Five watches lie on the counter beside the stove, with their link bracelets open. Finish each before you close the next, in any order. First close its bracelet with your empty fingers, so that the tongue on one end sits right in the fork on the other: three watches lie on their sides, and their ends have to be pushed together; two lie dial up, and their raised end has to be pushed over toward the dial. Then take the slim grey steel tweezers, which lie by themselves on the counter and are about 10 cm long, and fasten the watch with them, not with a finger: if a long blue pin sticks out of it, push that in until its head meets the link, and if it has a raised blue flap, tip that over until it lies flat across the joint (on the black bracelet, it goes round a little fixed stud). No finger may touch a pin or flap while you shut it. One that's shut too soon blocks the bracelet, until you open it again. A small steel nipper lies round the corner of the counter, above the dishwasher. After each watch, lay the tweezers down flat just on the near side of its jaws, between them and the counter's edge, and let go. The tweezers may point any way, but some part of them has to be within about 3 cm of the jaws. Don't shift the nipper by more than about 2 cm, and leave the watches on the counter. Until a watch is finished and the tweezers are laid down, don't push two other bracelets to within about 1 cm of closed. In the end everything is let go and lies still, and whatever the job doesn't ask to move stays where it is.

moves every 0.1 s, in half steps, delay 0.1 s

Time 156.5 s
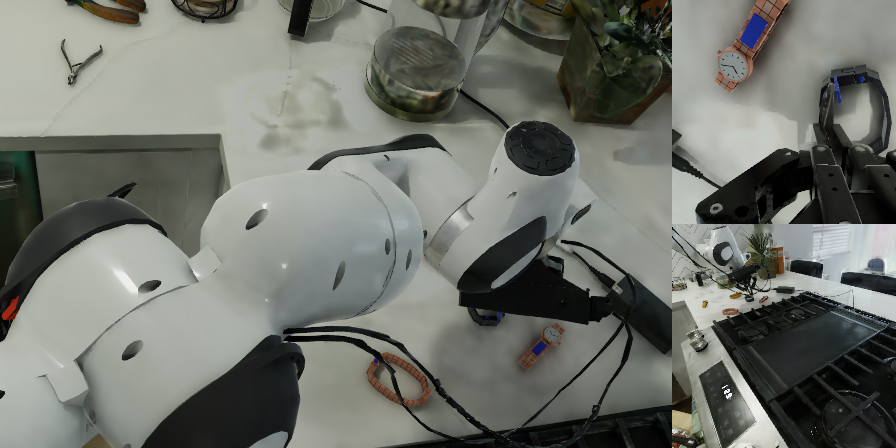C550 R602706395528594517405525519009e496612310

R485506491
R487512489
R491518487
R497514488
R499510490
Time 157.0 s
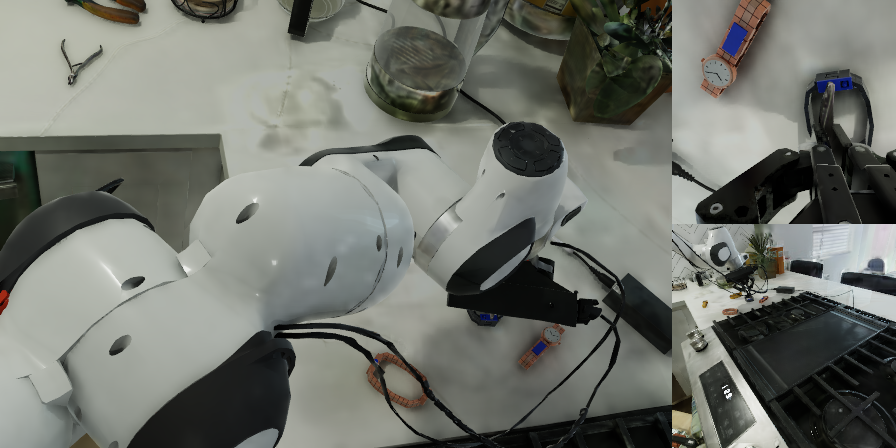C550 R599707394528594517405525520009e494610309

R499510490
R501510492
R501510492
R503510492
R503510492
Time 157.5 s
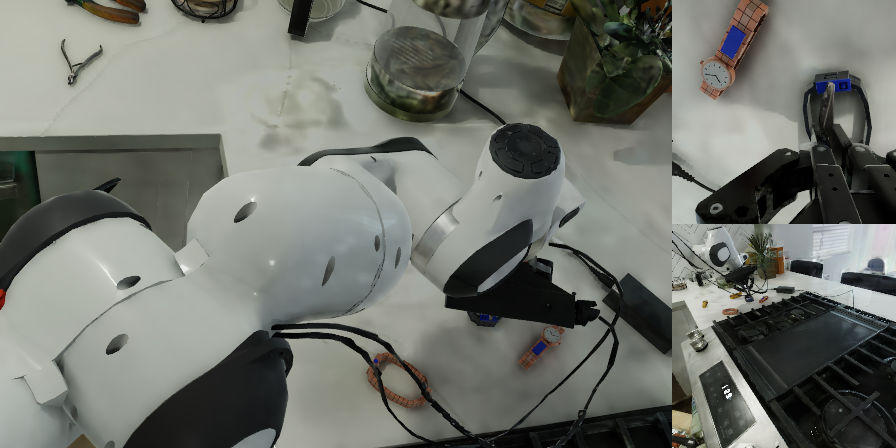C550 R598707394529594517405525520009e494609309

R503510492
R502510494
R502508494
R500508496
R500508496
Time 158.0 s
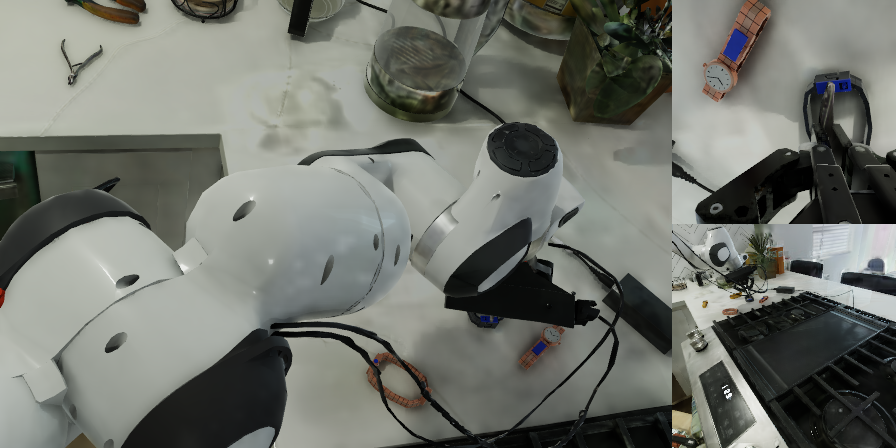C550 R599707393529594516406526520009e493609309

R500508498
R500508498
R500508498
R500508498
R498508500
R498508500
R498506500
R498506500
R498506500
R498506500
R498488500
R500470500
R481450507500502502491
R463428515500506504491
R415428538498516506491
R374432555497528508491
R343446569497534510491
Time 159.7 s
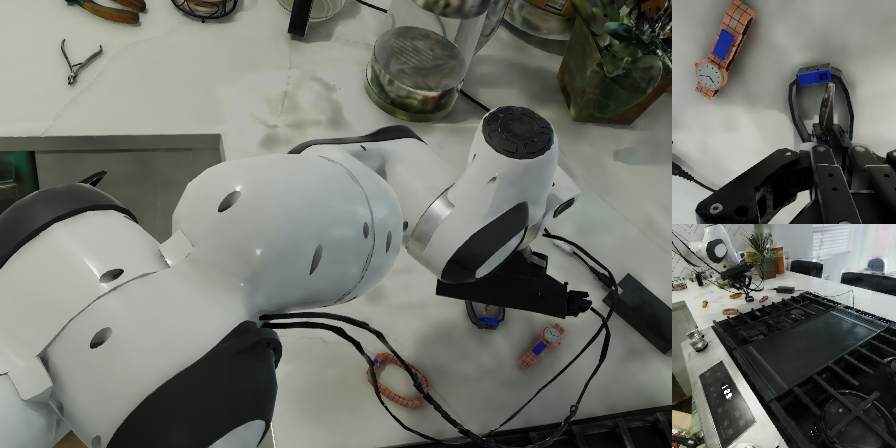C550 R593703395528595513406524525009e491607310

R330458572497536510491
R331466566497536510491
R337468560497538508491
R341468559497538508491
R343466559497538508491
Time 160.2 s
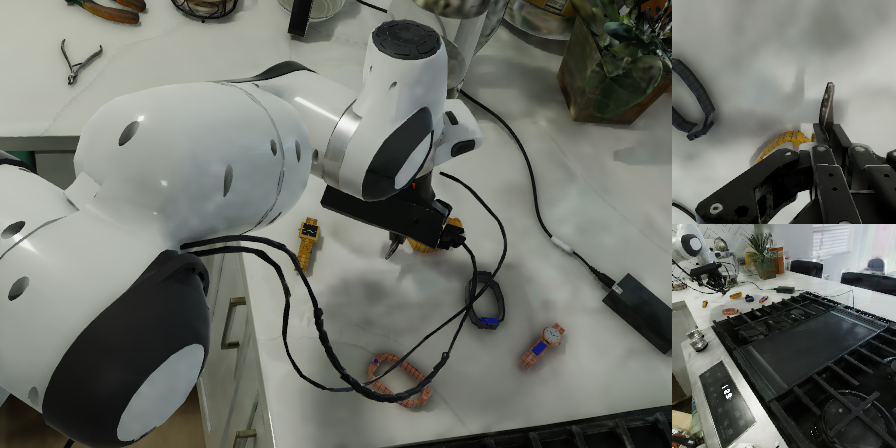C550 R562702409524597505413519546009e479603313

R345466561499538510491
R345466563501538510491
R347464567501538510491
R344464573501538510491
R340464579503538510491
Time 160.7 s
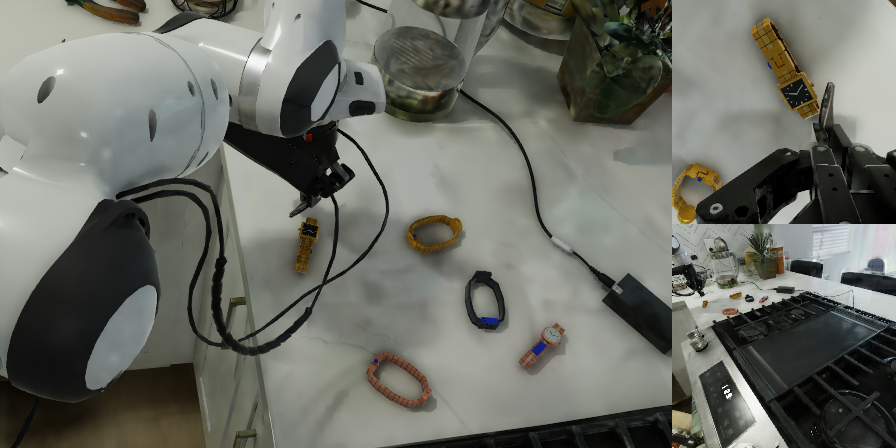C550 R534702419519598499424516564009e470602316

R340466583503538512491
R337470587505540512491
R337474591505540514491
R337478594507540517491
R335482596507540517491
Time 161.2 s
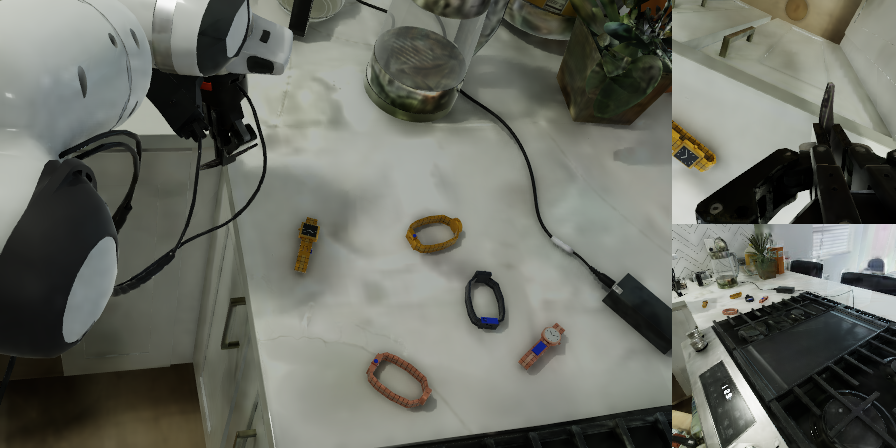C550 R505700430515599496442512581009e462603320

R335484596507540517491
R333488596507538519491
R333492596507538519491
R333496596507538517491
R349500589505534516491
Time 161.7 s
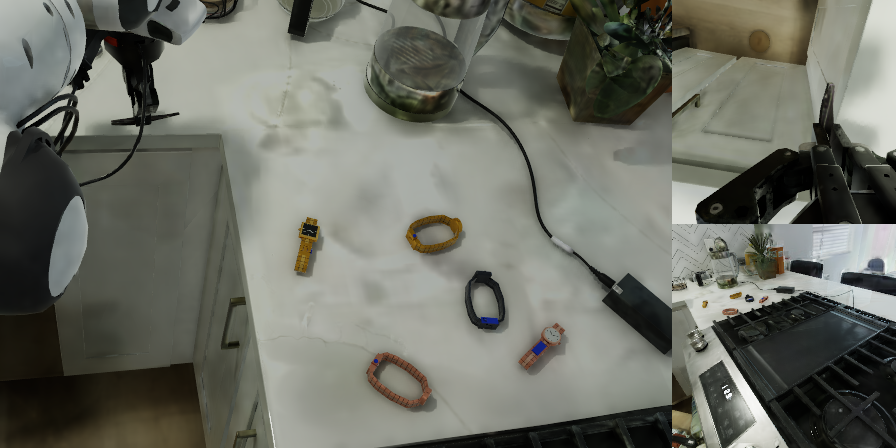C550 R472701444508600497466505594009e455609328

R362502582505530514491
R391500568505524514491
R414496558505520514491
R443486542503512512491
R464480531501506512491
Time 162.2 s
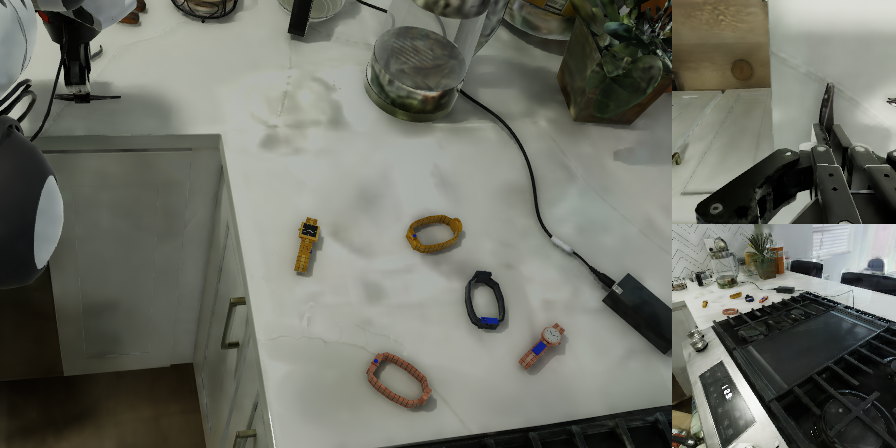C550 R452705453505600499482502598009e449617335

R474474524501502512491
R476474520501502512491
R479474519501500510491
R479476517501500510491
R483476517501500508491
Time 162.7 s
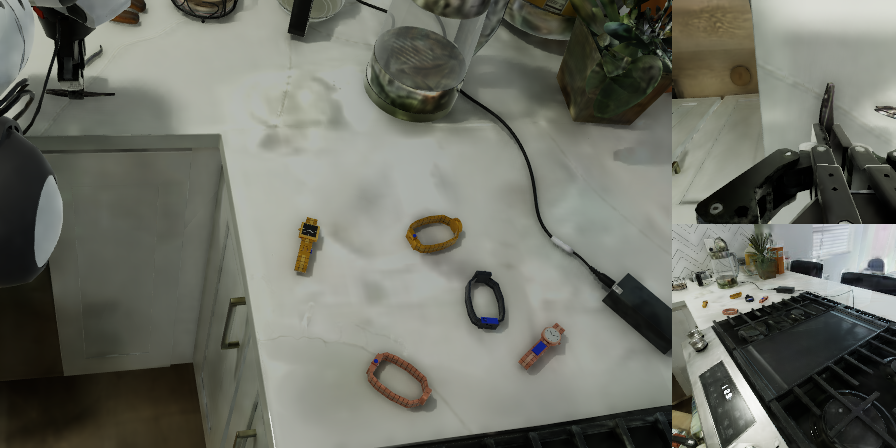C550 R450705455503600499484502599009e448619336

R487478517504498506491
R493482516
R497488510
R502494504
hold
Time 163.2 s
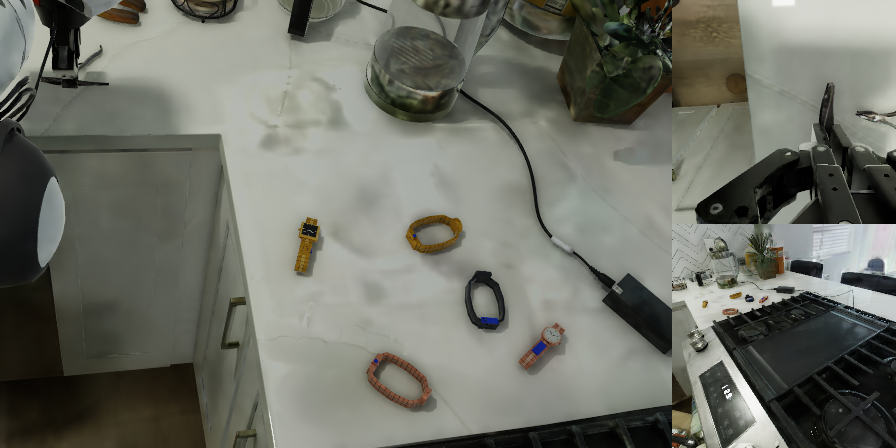C550 R448703457500600500485500599009e448620337

hold
hold
hold
hold
hold
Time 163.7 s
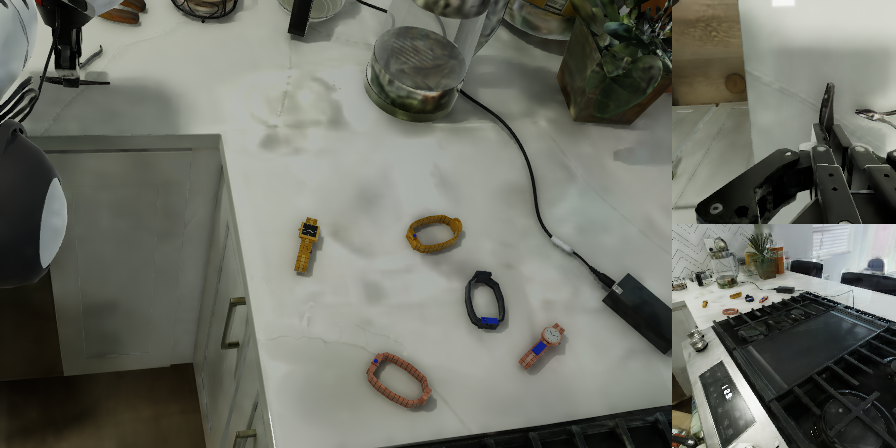C550 R448703457500600500484500599009e449621337

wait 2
R486510505
R469518510
R459528515
R454536521
R466538522
R480540521
R491532519502506498491
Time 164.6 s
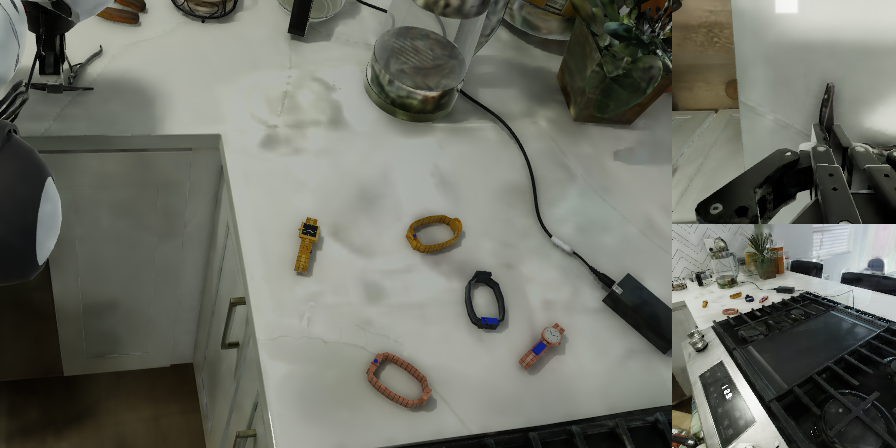C550 R442707457499600499481501598009e447623339

R497524520504508498491
R499516520504508498491
R499514520506508498491
R499508518506506498491
R499506518506506498491
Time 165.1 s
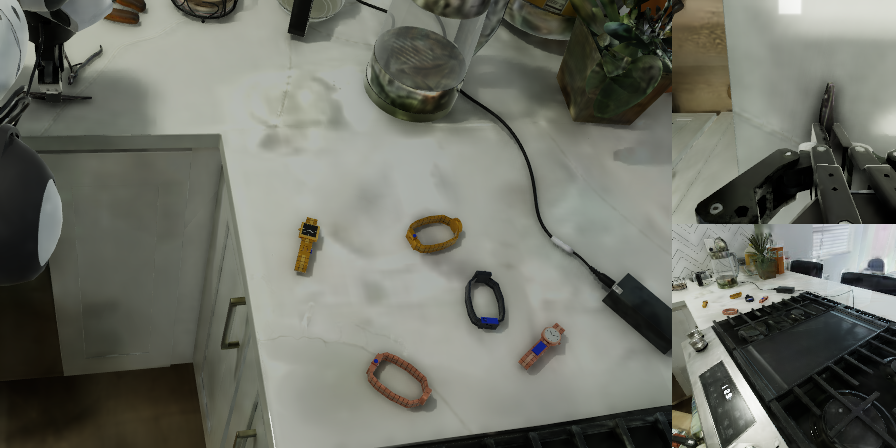C550 R441712458499600497481503598009e447626340

R499504516506506498491
R499502516506506498491
R499502516506506498491
R499502516506506498491
R499504512504506498514
R499504508502504498514
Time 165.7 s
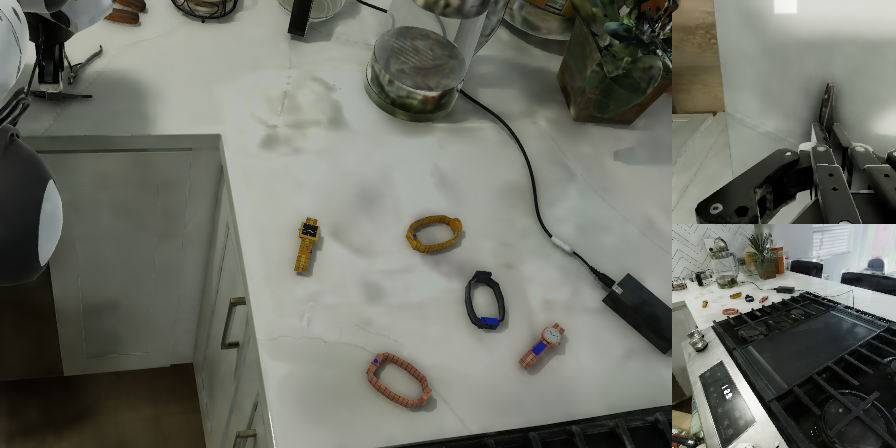C550 R441712459499600499482501598009e447626341

R500502504502502498514
R500500504500502498506
hold
hold
hold
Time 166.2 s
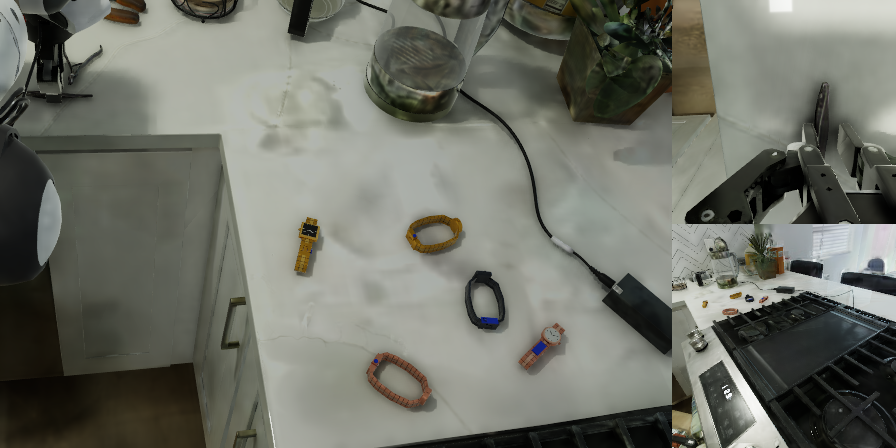C550 R441713460499600500484500599023e446627341

hold
R500500496
R500500496
R500500494
R500500494
R500498494
R500498496
hold
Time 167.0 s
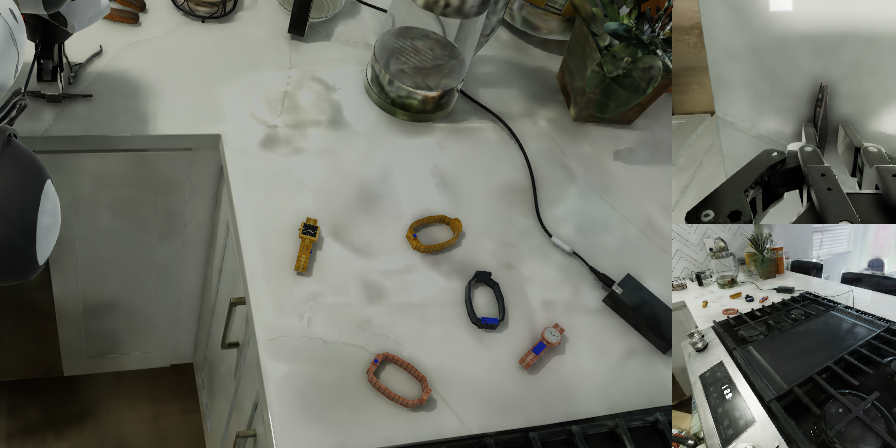C550 R441713460500600500484500599023e446627341

hold
hold
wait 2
R500480500
R500458500
R500422496500500500540
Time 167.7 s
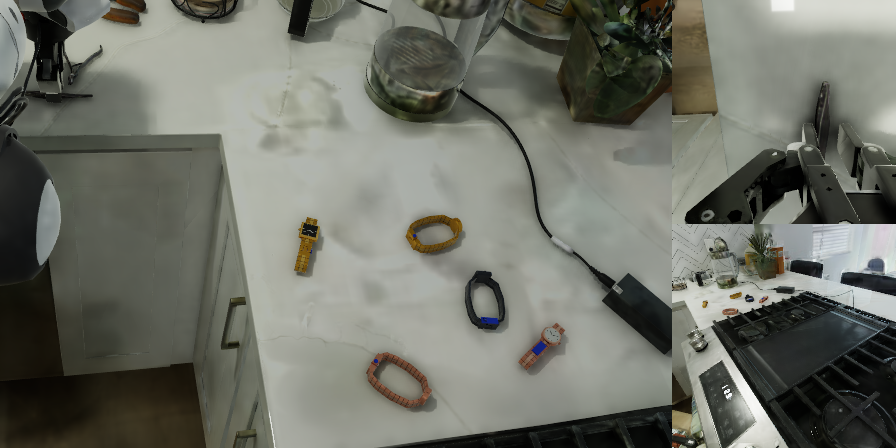C550 R441712460500600499484501599023e446627341

R501392492502500500540
R504382474502500500540
R507384456500500500540
R508406446500500500540
R508430442498500500536
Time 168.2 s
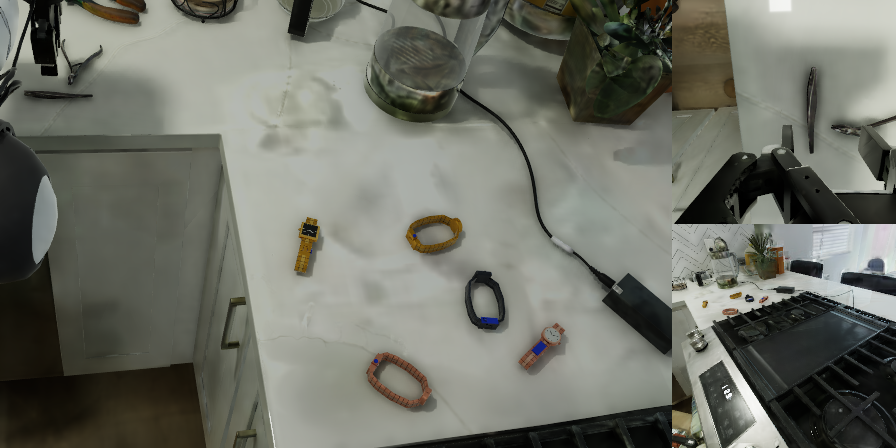C550 R441694459500600501484499599058e446623339

R508462450498498500527
R505486460498498500518
R504500468498498500509
R504504476
R503502480
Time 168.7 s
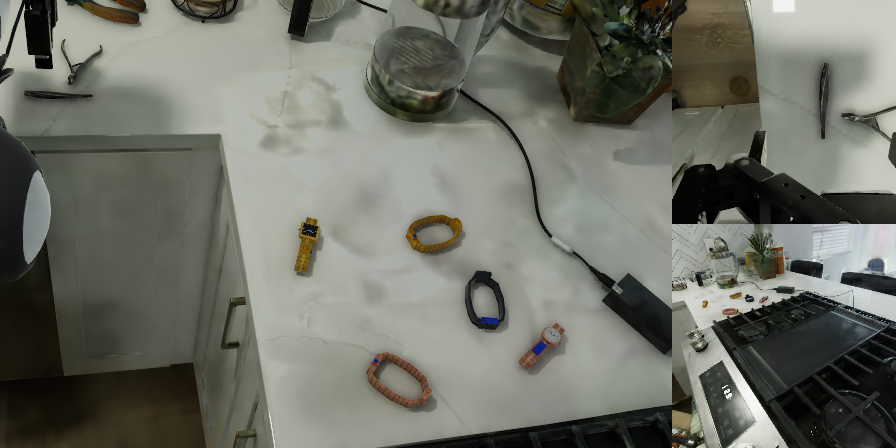C550 R442687455500600500484500599089e447616334

R503498484
R503498486
R503504488
R503510492
R502516494
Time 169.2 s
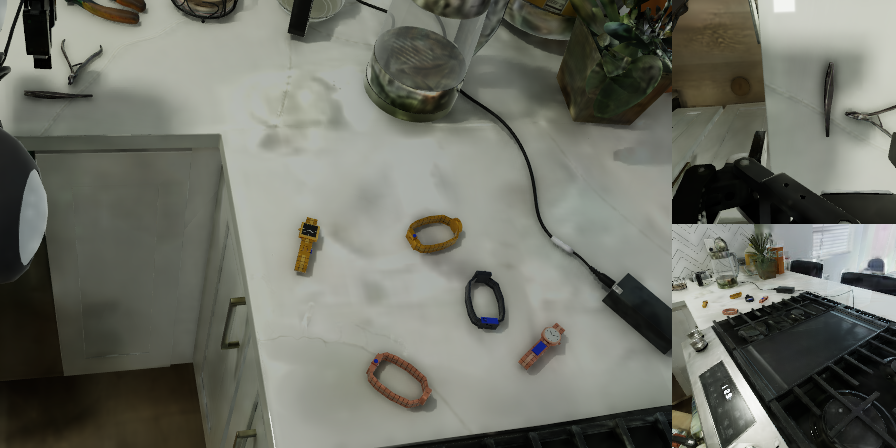C550 R442686453500600500485500599089e447614332

R502514500
R502508502
R502502504
R502498506
R500496506
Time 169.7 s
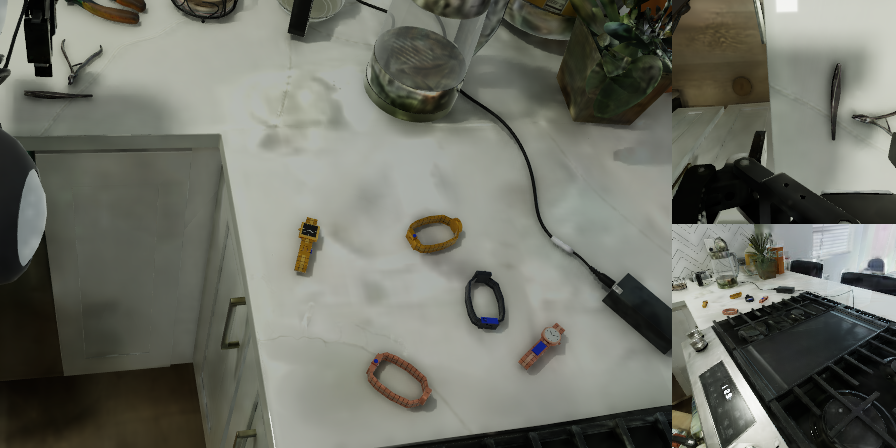C550 R442688452500600500484500599089e447613332

R500496506
R500498504
R500498504
R500498504
R500498504
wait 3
R500504500
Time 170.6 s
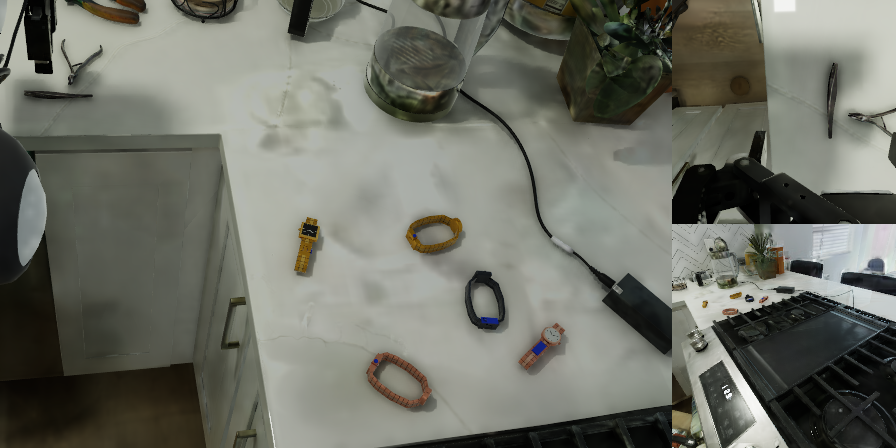C550 R442687452500600501484499599089e447613332

R500504500
R500504500
hold
hold
hold
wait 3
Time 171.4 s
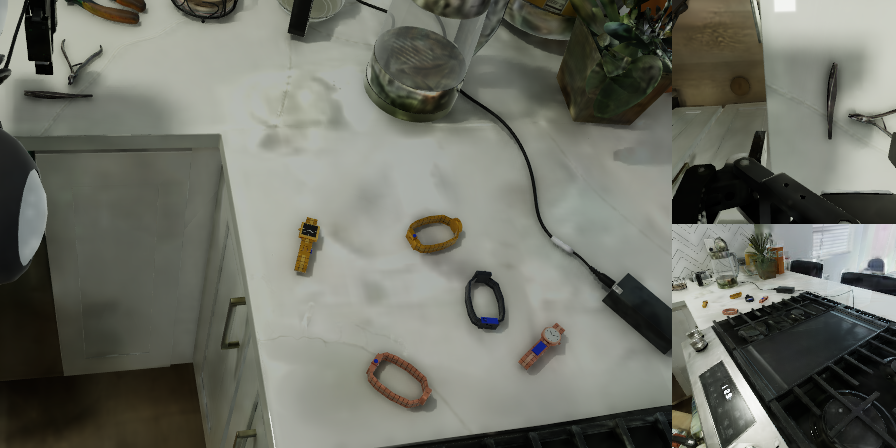C550 R442688453500600500484500599089e447613332

hold
hold
hold
